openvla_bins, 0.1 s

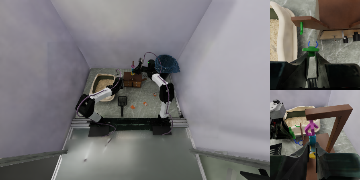R -17 -202 919, -98 -14 13, 19 -84 51, 14. L -158 -60 973, 5 -43 90, 100 9 -1, 13. Camera 957, 4 -50 -86

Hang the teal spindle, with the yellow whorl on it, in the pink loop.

128 128 128 128 128 128 0 128 128 128 128 129 128 0
